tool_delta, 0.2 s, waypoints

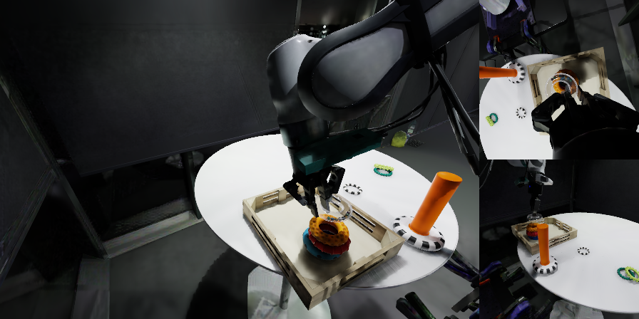R 172 314 330, 26 95 -18, -95 22 -23, 23. Camera 445, -2 48 88, 100 4 0

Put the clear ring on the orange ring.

R497503499502502504477
